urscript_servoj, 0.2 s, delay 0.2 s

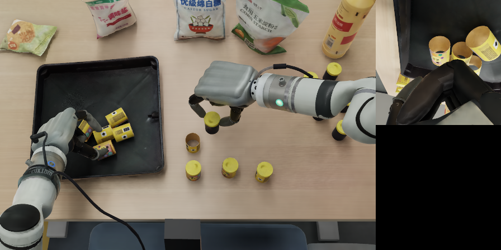R joints 74 -83 -17 -84 -81 49 -1, 343 -37 111, -37 23 -90, 41 91 7, 29, tips -19 95 120, -35 120 144, -32 75 86, -48 77 74, -62 75 62. L joints -10 -101 -21 -111 38 69 40, 312 188 73, 15 -67 -73, 93 34 -12, 44, tips 4 90 125, 20 129 145, 21 76 82, 37 80 72, 54 79 61. Camera 6 -17 867, 39 3 -92, 2 -100 -3
servoj([1.2879, -1.4508, -0.2924, -1.4658, -1.4189, 0.8631, -0.0225]) # right
rq_move(185) # right
set_thumb([-0.019, 0.095, 0.120]) # right
set_index([-0.035, 0.120, 0.144]) # right
set_middle([-0.032, 0.075, 0.086]) # right
set_ring([-0.048, 0.077, 0.074]) # right
set_little([-0.062, 0.075, 0.062]) # right
servoj([-0.1712, -1.7672, -0.3584, -1.9333, 0.6627, 1.2129, 0.6954]) # left
rq_move(148) # left
set_thumb([0.004, 0.090, 0.125]) # left
set_index([0.020, 0.129, 0.145]) # left
set_middle([0.021, 0.076, 0.082]) # left
set_ring([0.037, 0.080, 0.072]) # left
set_little([0.054, 0.079, 0.061]) # left

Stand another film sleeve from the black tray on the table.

servoj([1.3146, -1.4669, -0.3045, -1.4222, -1.4856, 0.8679, 0.0266]) # right
rq_move(203) # right
servoj([-0.0661, -1.9536, -0.4020, -1.9171, 0.6943, 1.4441, 0.6631]) # left
rq_move(134) # left
set_thumb([0.003, 0.090, 0.125]) # left
set_index([0.020, 0.128, 0.145]) # left
